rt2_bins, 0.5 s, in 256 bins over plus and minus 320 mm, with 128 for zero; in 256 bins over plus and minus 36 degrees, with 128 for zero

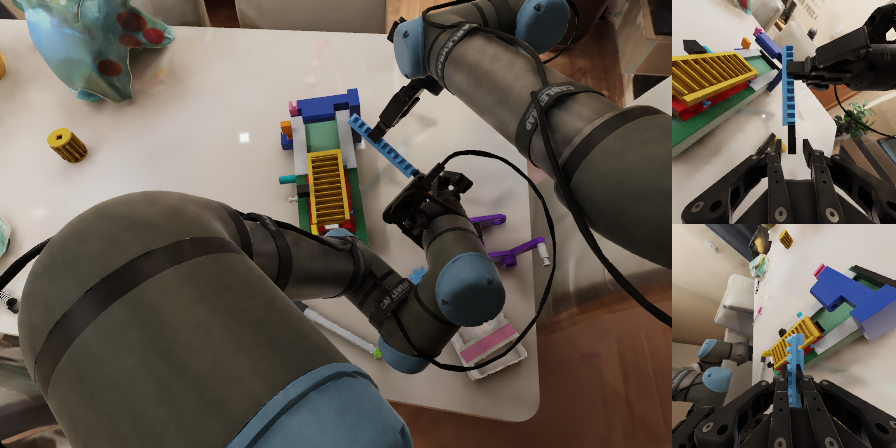R 575 66 162, -52 59 -62, 70 -12 -70, 14. L 500 -34 119, 83 15 -54, 51 -59 62, 35. Camera 84 12 758, 45 15 -88, 16 -98 -8

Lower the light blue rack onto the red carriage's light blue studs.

0 128 128 128 128 128 128 255 130 129 127 128 128 128 151
